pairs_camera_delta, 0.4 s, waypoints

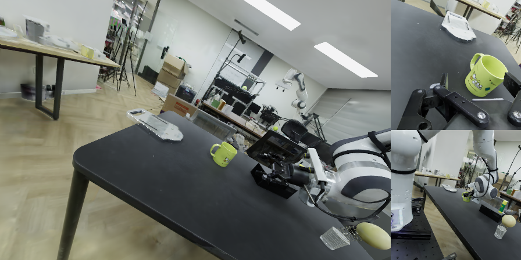R 247 135 509, -91 -24 34, 42 -57 71, 84. Camera 306, 48 -80 -36

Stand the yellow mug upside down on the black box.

position x=-21 y=+14 z=+36 rotation rx=-18.8 ry=+5.5 rz=+22.7
